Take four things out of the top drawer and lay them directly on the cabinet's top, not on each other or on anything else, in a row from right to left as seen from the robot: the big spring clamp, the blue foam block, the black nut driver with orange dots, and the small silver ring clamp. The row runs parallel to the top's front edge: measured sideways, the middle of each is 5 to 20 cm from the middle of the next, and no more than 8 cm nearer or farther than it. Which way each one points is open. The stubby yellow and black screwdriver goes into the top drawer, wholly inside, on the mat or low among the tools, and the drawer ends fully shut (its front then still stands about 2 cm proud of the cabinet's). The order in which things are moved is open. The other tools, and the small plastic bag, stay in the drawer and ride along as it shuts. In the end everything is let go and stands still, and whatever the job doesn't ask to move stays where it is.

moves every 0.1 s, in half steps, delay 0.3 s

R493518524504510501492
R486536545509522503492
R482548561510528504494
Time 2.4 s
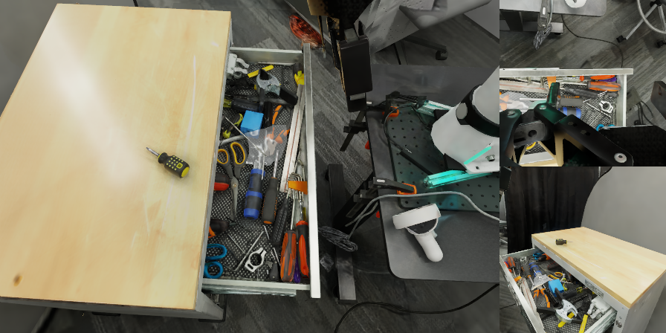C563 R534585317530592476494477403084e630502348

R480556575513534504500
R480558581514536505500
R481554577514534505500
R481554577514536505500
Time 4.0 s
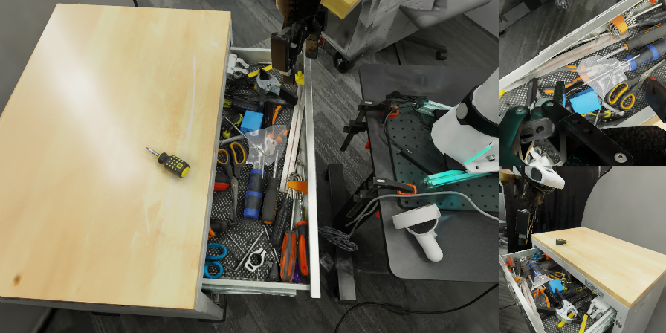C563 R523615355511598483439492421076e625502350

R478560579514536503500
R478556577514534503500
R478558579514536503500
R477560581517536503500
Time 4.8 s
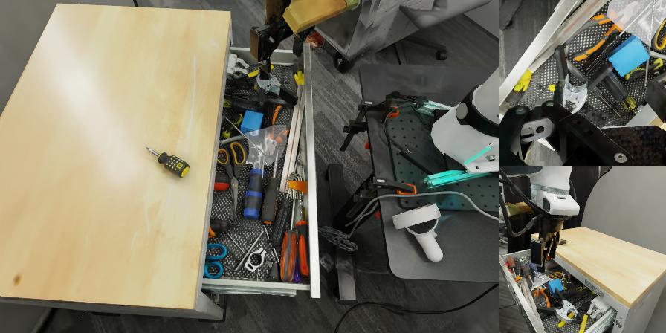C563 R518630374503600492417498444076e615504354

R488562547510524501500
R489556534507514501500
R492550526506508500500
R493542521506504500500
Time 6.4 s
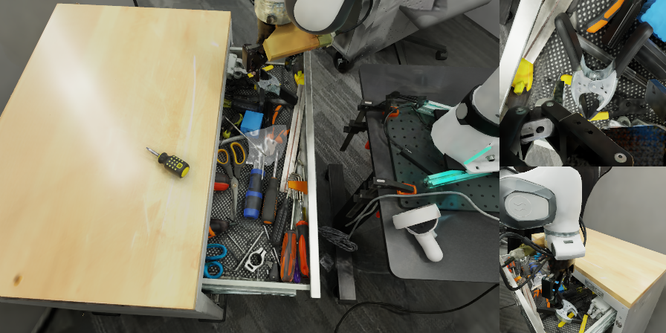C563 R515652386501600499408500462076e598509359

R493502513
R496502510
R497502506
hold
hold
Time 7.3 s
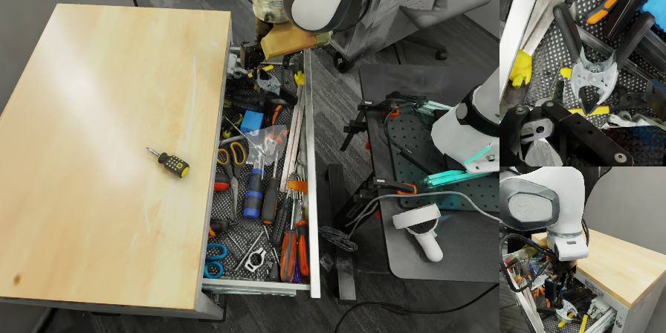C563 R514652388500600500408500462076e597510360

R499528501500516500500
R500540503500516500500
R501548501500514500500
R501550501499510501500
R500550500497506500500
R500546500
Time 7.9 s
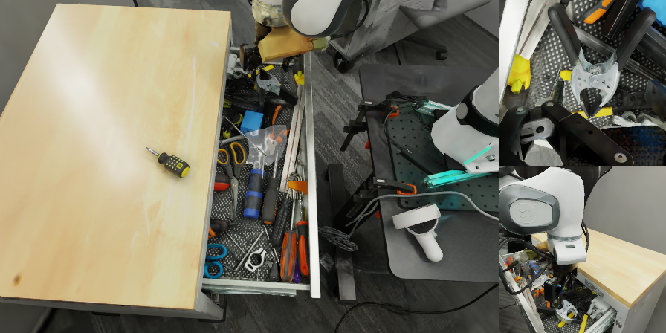C563 R514655389500600501405500468076e595511360

R499540499
R497532500
R496520499
R497516497
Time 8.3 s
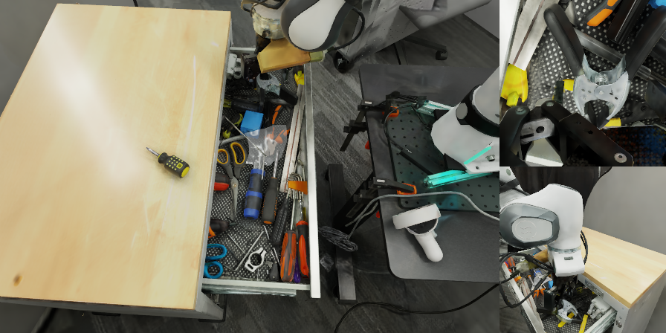C563 R514663389501600501405501470076e590514361

R497514497
R499516496
R499514496
R501514496
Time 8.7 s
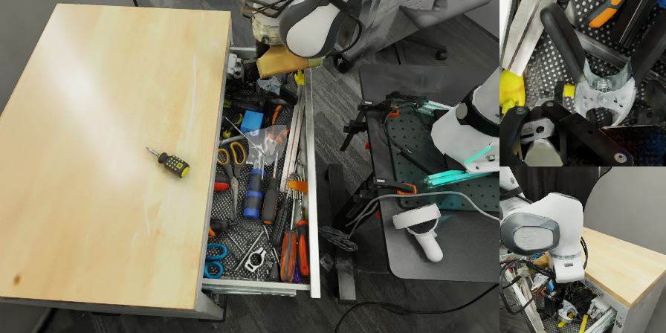C563 R514666389501600501404501470076e587515362

R503514494
R503510494
R500506494
R500502494497500503460
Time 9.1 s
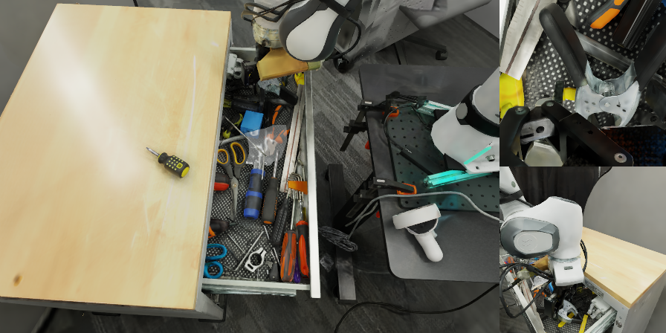C563 R515668389501600501404501471076e586516362

R500500494497500503460
R500500494497500503460
R501500493497500500460
R503502494497500500460
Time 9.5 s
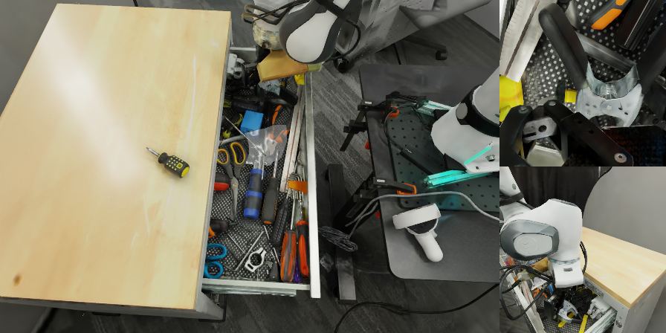C563 R515669389501600501404501471069e585517363

R503502494497498500460
R503502494499498501460
R503502494
R503500494
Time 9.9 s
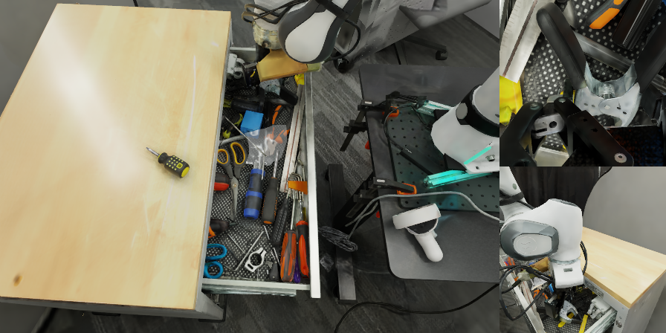C563 R514669389500600501404500472061e585517363

R503500494
R503500494
R503500494
R503500494
R503500494
R503500494
R503500494
R503500494
R503500494
R503500494
R503482494
R503466494
R503422494
R504380496
R508344500
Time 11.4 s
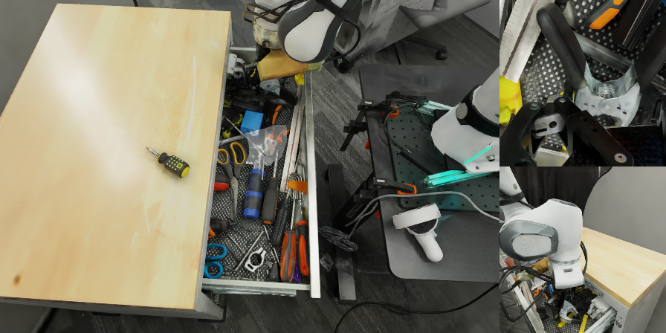C563 R514669389500600500404500471061e586516362

R513322501
R518360504
R514364508
R509368511503502494490
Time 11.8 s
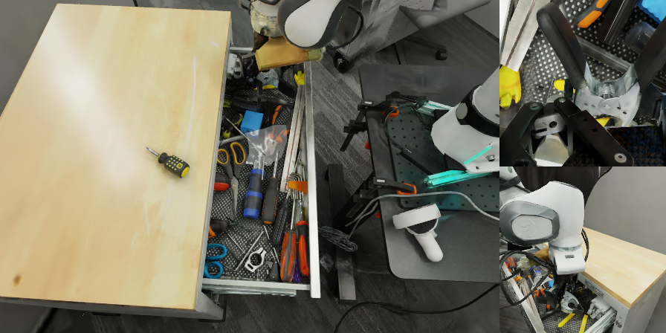C563 R512654388498600499405498470061e594512360

R482390519504502493490
R454408525506500494490
R434428530506500494490
R421456535504500493490
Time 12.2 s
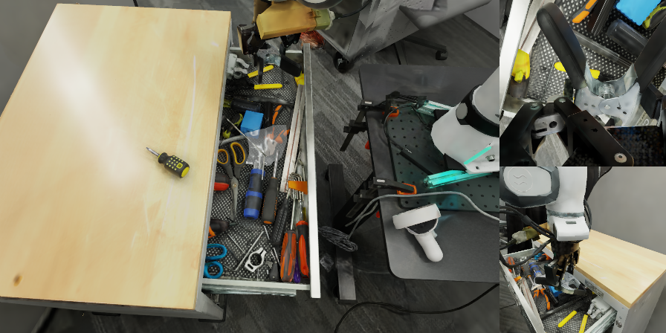C563 R511637387498600498405497468061e604507357

R411478539504500493490
R403492542506498491490
R423500536504498490490
R420500536503498491490
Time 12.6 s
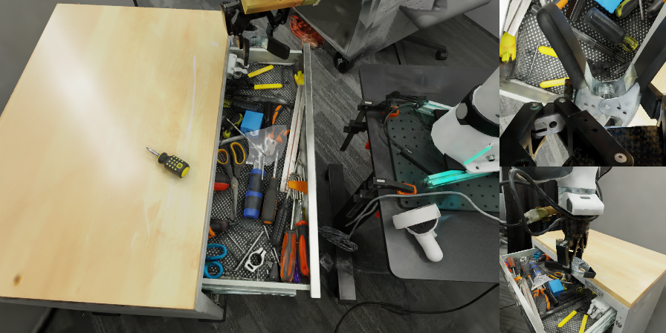C563 R501628389496600498406496467061e603507358

R416496538503496491490
R406492539504496493490
R424490535503496494490
R420492533503496494490
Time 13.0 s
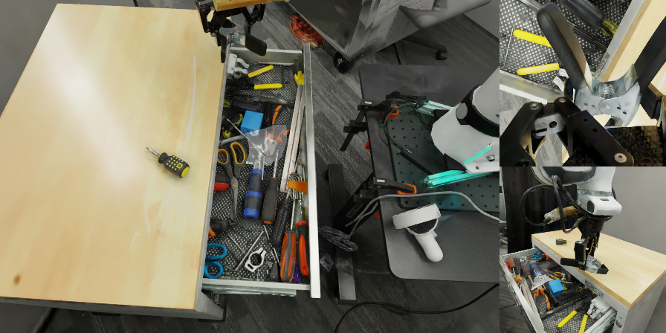C563 R491630392497600499406497465061e594511360

R418492532501496493490
R416492532501496493490
R421492529503498494490
R438504526
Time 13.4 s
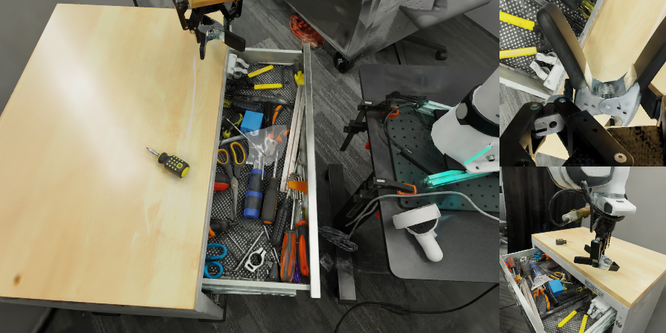C563 R479630395497600499407497463061e585517362

R454514522
R468516519501500493490
R475514517
R482504516
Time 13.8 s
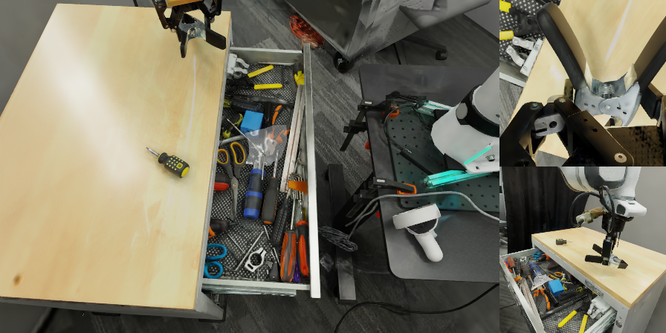C563 R469632397498600500408498461061e577523364

R486500514
R493498513
R496498513
R497498511
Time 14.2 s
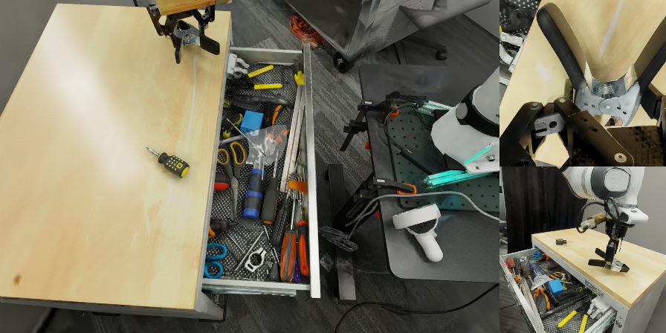C563 R466637398499600500408499460061e573527365

R497498511
R497498511
R497500511
R497500511501502499519
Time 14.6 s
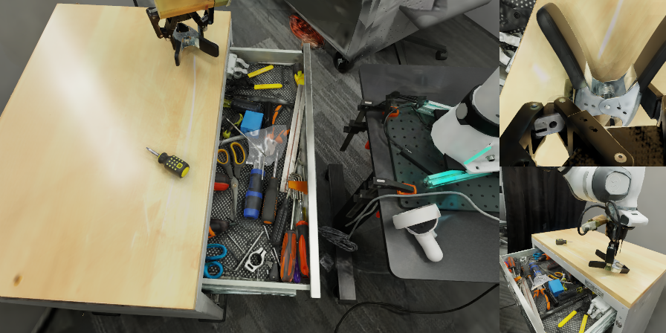C563 R465638398499600499408499460061e572528365

R497500511501502499519
R497500511501502499519
R499498513503502497513
R496494513
R497494511
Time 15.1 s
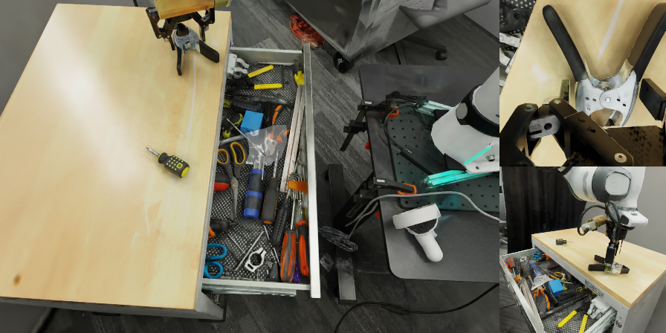C563 R466638398499600499408499460075e572528365

R500494508
R504496504
R504498501
R504500499
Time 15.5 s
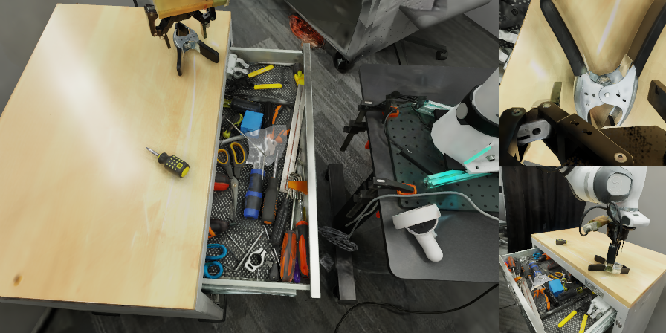C563 R465638399499600500408499461080e571529365

hold
hold
hold
hold
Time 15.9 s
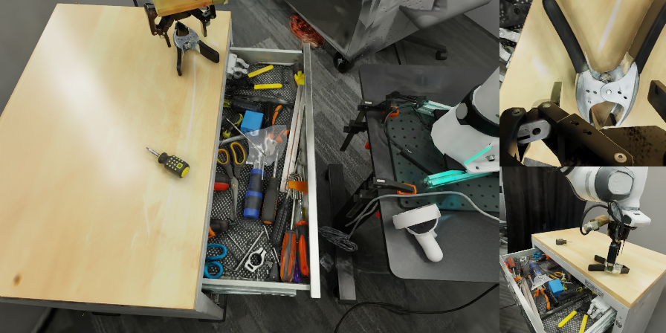C563 R465638400500600500408500461080e571529365

hold
hold
hold
hold
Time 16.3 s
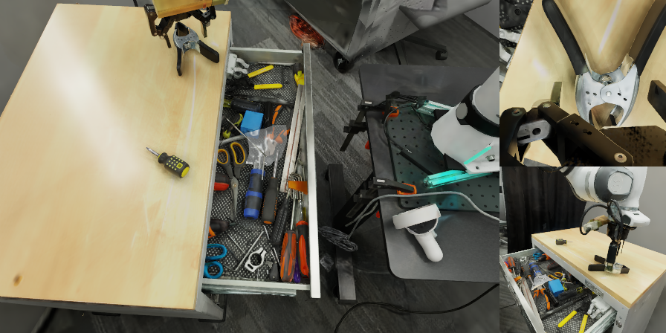C563 R465638400500600500408500461080e571529365

hold
R501462493499500501475
R501426487499500501475
R502424458499492501478
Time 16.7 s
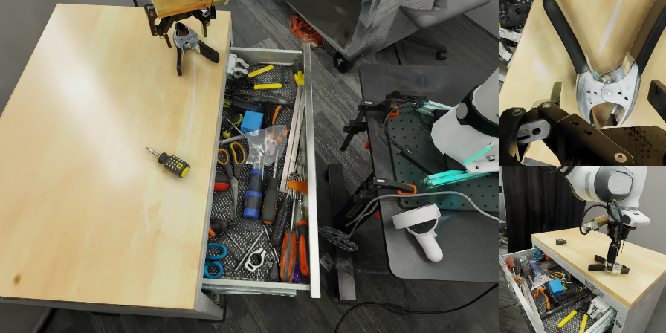C563 R465638400500600500408501461080e571529365

R505432429500484500487
R507452407500480500500
R511472394500476500500
R517486394499476499500
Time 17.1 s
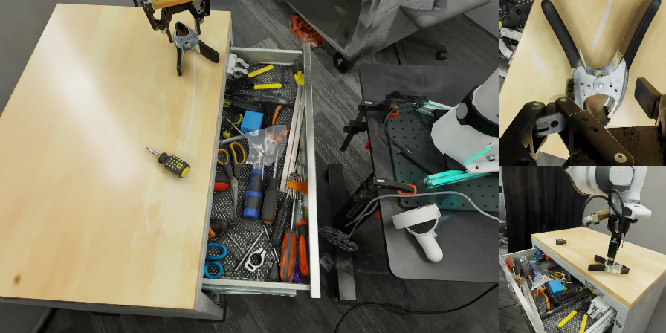C563 R464632398500600500408500460057e572528364

R521492398497476500500
R522492429497482500500
R522490432499482501500
R520488428499480501500
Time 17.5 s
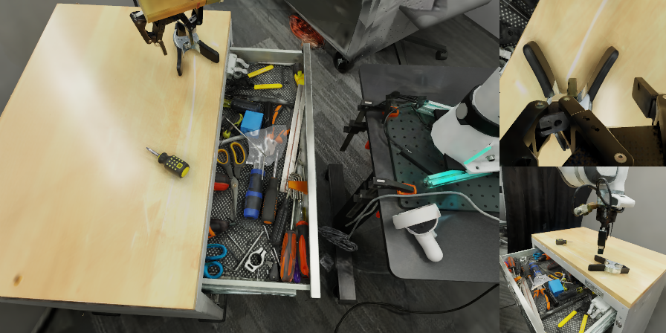C563 R463628383501600501413501451055e574525359

R517488414500478503500
R518488430499480504500
R516490426499480504500
R515490425499478504500
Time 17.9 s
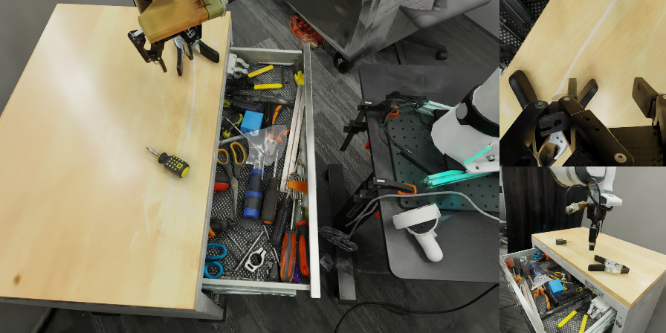C563 R463628372502600501417502445055e575524356

R513490415499476504500
R512490433499480504500
R512490428499480504500
R512490425499478504500
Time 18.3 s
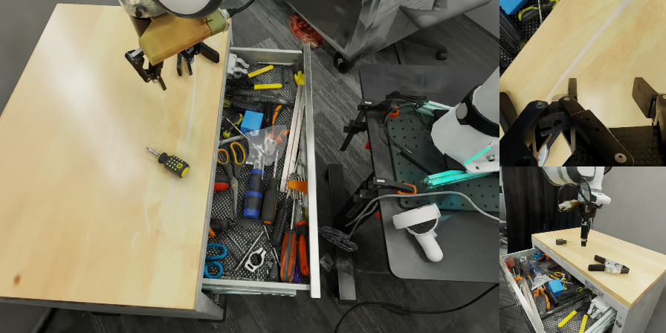C563 R464627358502600501422502437055e576523353

R513490415499476504500
R512492433499480504500
R512490431499478504500
R512490428499478504500
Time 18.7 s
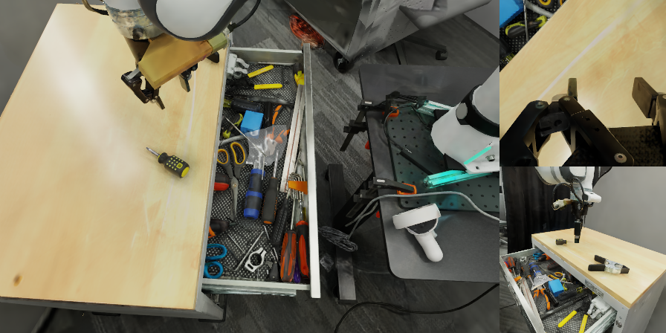C563 R464627348502600501427502432055e576522350

R512490422497476503500
R511490435497480503500
R509490442497480503500
R506490450499482504500
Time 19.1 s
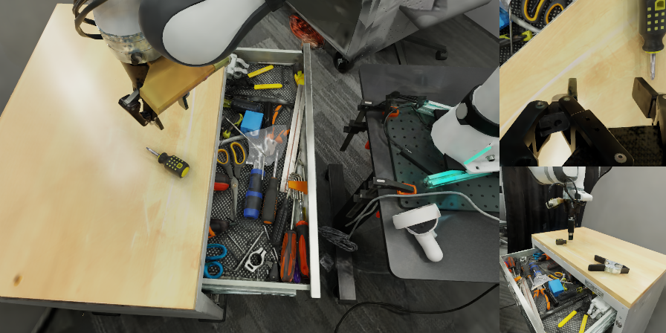C563 R464627337502600501433502426055e576522347

R505490458499482504500
R504490459499484504500
R502490466497486503500
R500490472497488503500
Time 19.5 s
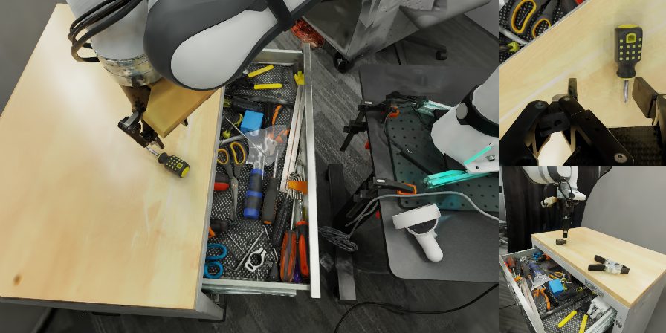C563 R465627327502600501438502421055e576522345

R498490476497488503500
R500492477497488503500
R500492477497488503500
R500494475499488501500
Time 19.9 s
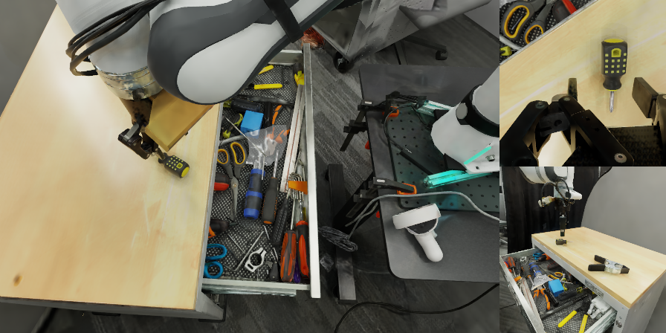C563 R466626323501600501441502419055e576522344

R498494482499490501500
R498494487499492501500
R497496492499492501500
R497496494499494501500
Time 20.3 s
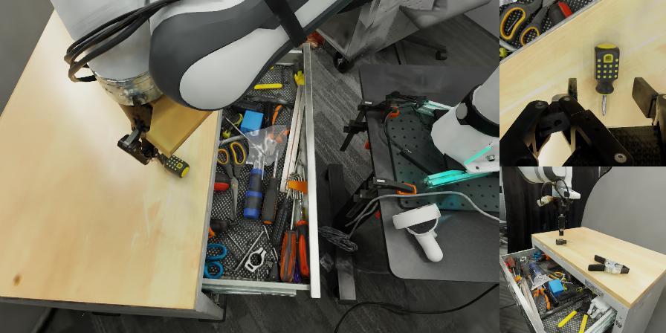C563 R466626320501600501443501418055e576522343

R499496496499494501500
R499496493499494501500
R500496494499494501500
R499498496
hold
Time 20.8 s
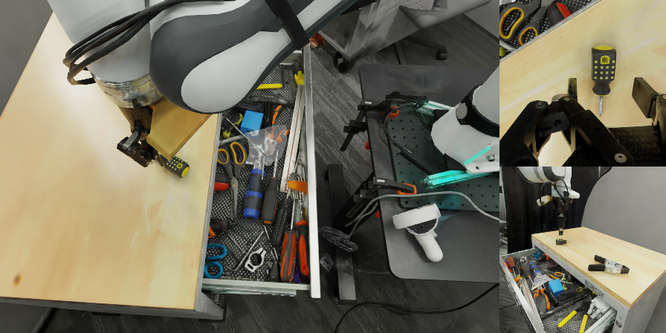C563 R466626319501600501444501417055e577522343

hold
hold
hold
R496510499
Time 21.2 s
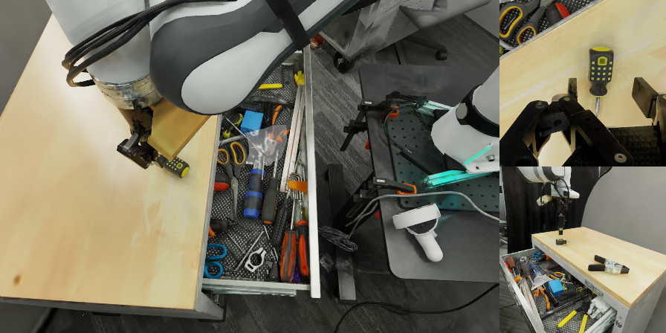C563 R466625319501600501446501416055e576522343

R491522497499502501500
R490534496
R486544495499504501500
R489550494
R490552496
R491550497
R493546499
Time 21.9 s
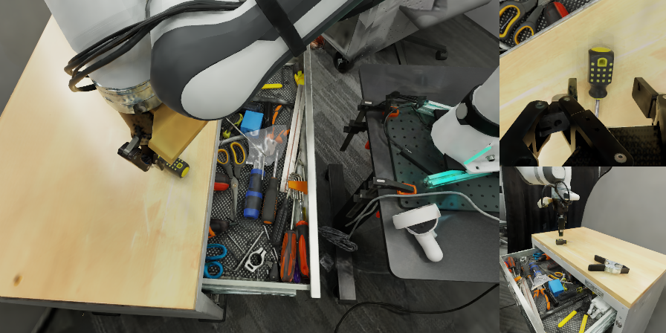C563 R465629319500600501446501416055e575524342

R496536499
R497532500
R500528500
R501528501
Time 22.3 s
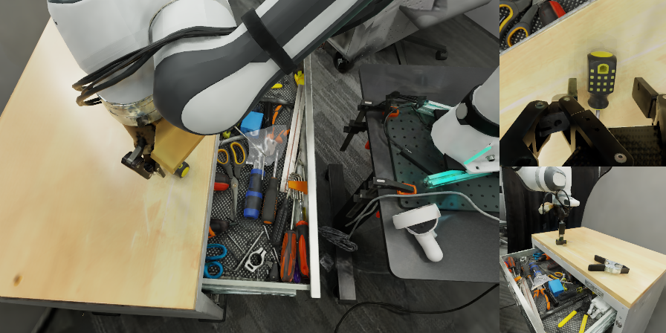C563 R464634318501600500446500416055e573526342

R501528501
R501530501
R501526501
R501518501
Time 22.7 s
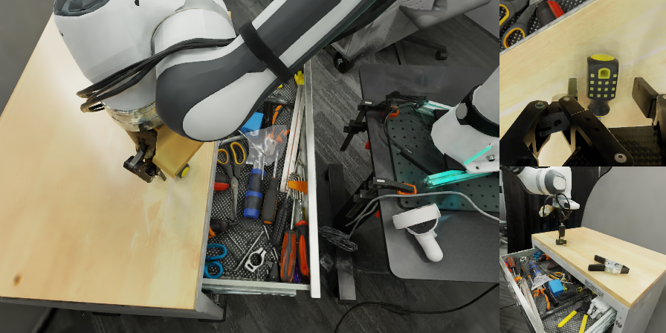C563 R464637318501600500446500416055e572527342

R500512503
R503508503
R504506504
R504506504501504501460
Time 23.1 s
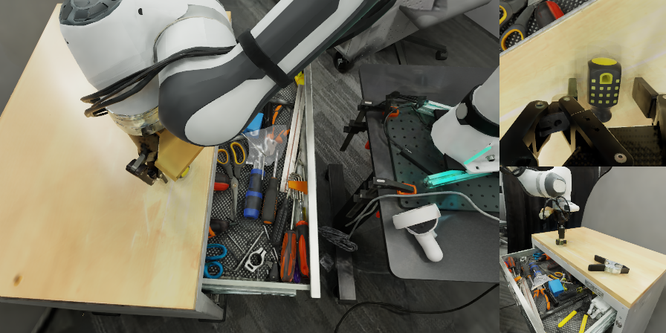C563 R464639318501600500446500416055e571527342

R504506504501504501460
R504506504501504501460
R504506504501504501460
R504506504501504501466
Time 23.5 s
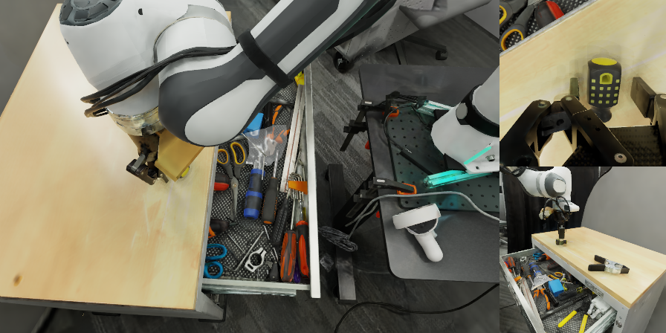C563 R464639318501600500446500416043e571527342

R504506504501504501471
R504506504501504501471
R504506504501504501471
R506506503
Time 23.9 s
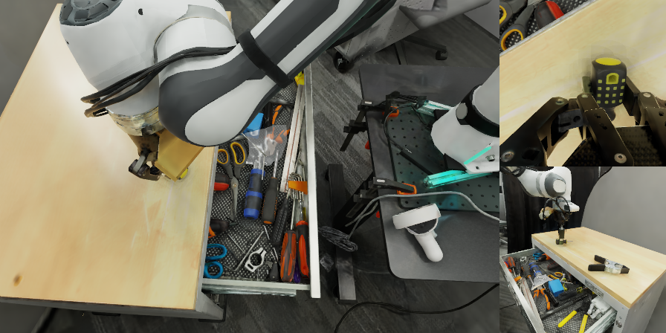C563 R464639318501600500445500416029e571527342

R506506503
R504506501
R504506501
R504506501
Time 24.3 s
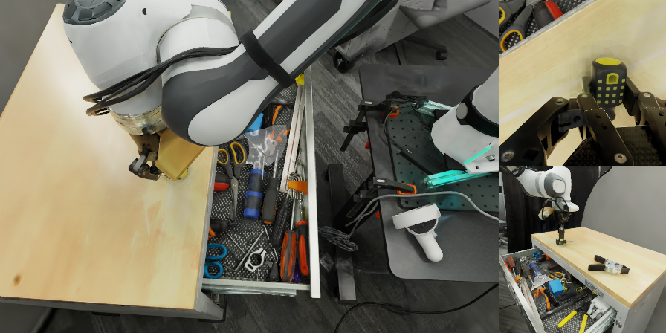C563 R464639318500600500444499417029e572527342

R504506501
R504506501
R504506501
R504506501
R504506501
R504506501
R504506501
R506476506
R507448507
R523440531501492499490
R543436550500486497490
R554444562501482496490
R566460573500478494490
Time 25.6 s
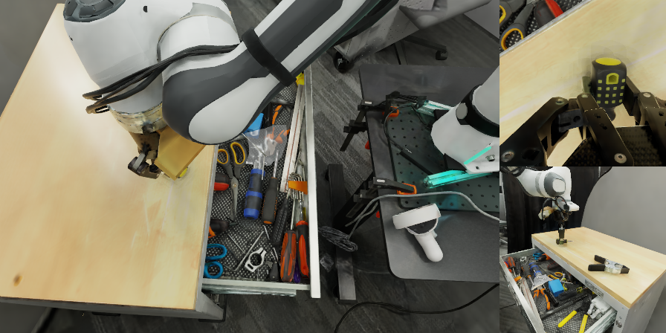C563 R464637319498600500444499417029e573525343

R572474576499476496490
R573482577499476496490
R556484554497480497490
R554486553497480500490
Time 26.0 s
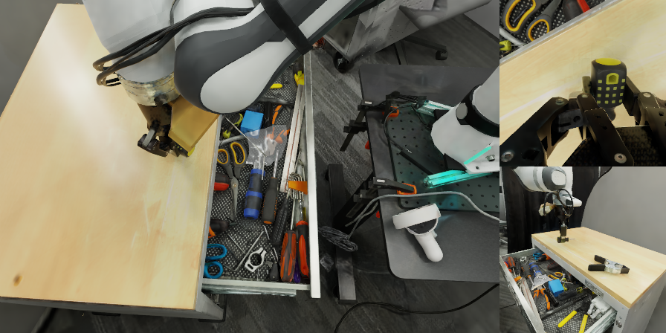C563 R469633328499600501449500414029e578521345

R553486555496478501490
R556488563496476501490
R546484550496482501490
R546484553493482501490
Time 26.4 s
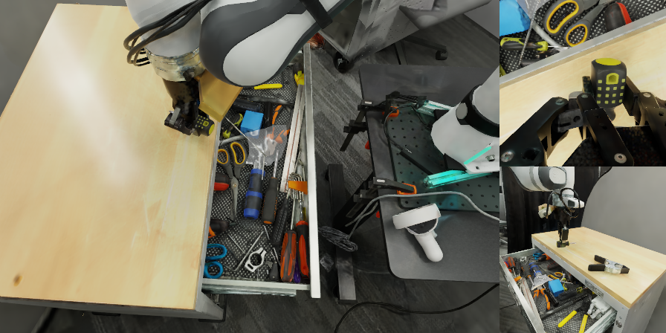C563 R478634340501600502457502410029e584516349

R547482555493480501490
R553484560493476501490
R542484546494482503490
R543484548494482503490
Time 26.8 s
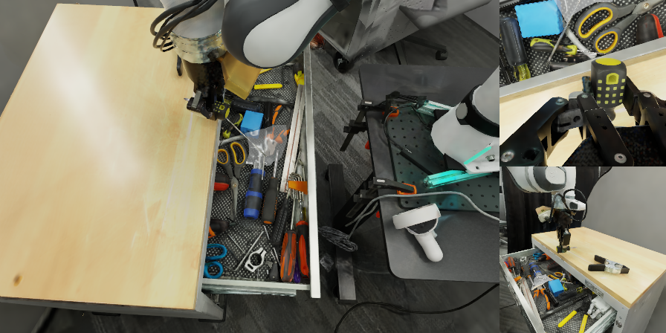C563 R485635350501600503465503406029e589513351

R546484550494480503490
R550486560493476501490
R539484546493482501490
R540484550494482503490
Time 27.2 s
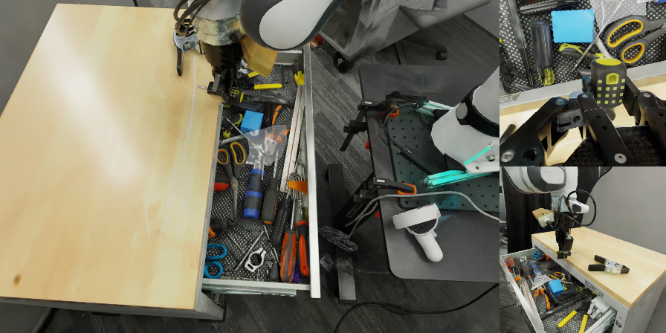C563 R491635359501600503472503404029e593511353

R540484553493480504490
R547486560493478504490
R536484546494482503490
R537484550494482503490
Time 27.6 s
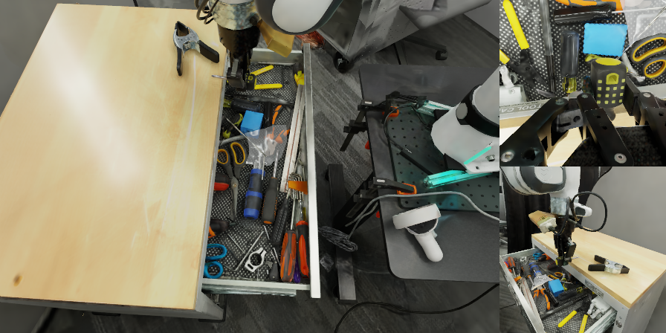C563 R498636368502600503480503402029e597509354

R537484553494480503490
R543486562496478504490
R533484549494482506490
R535486553494482506490
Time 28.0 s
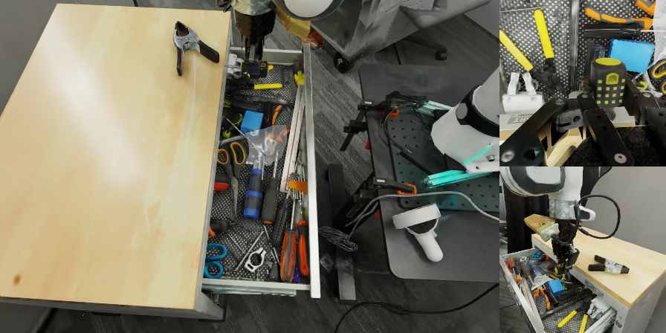C563 R506637379502600502489502401029e602507356

R537486556496480504490
R540488565496476504490
R530488549496480504490
R527504549496482504490
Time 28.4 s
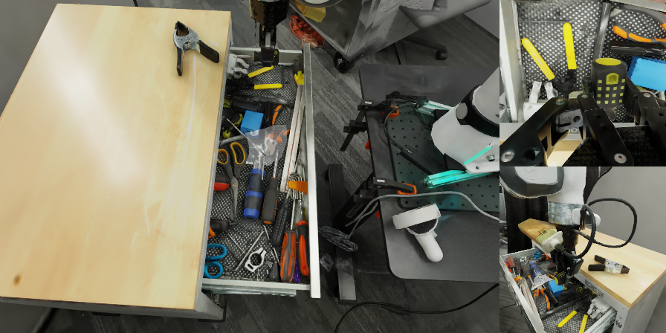C563 R512638387502600502496502400029e605507357

R526520548496480504490
R527532549496480504490
R520552542496484504490
R507572532496490504490
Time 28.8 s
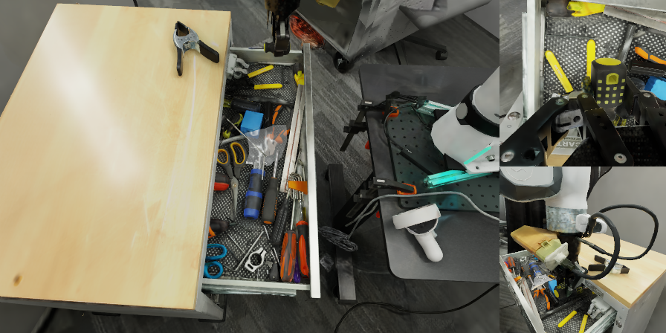C563 R519640397502600502506502400029e606506359

R496574521494494503490
R486580511496496501490
R480578509
R479568507
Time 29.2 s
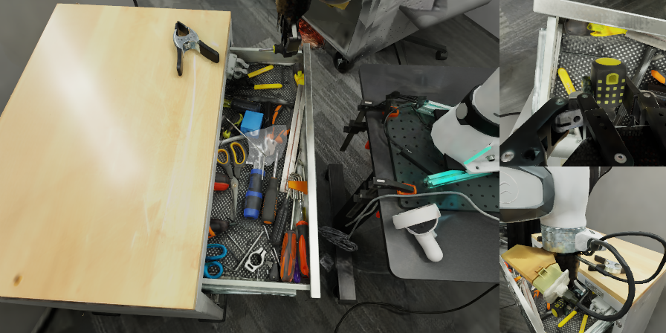C563 R525647401501600502511502401029e604507361

R479558507
R476546507
R475536506
R472530506
